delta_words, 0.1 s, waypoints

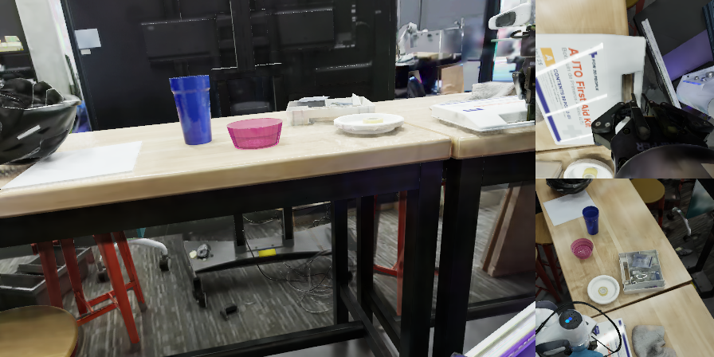R 503 148 681, 4 100 -1, 2 -1 -100, 18. Camera 173, -3 32 95, 100 8 0

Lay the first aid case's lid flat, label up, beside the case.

R left 6 down 12 near 4 tipaway 1 ccw 2 tipleft 2 close 18
